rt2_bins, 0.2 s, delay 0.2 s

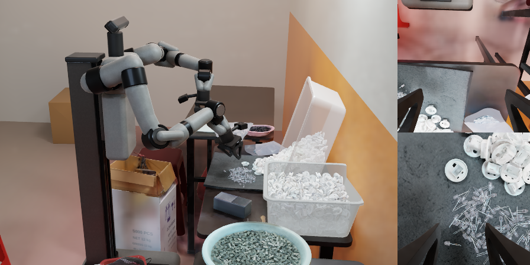R 454 27 80, 33 27 -91, 73 -68 7, 47. L 307 185 182, -3 1 -100, -2 100 1, 89. Camera 471 -1757 830, -9 94 -34, 100 9 0

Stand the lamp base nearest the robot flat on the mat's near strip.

0 136 141 123 135 127 120 123 128 128 128 128 128 128 3
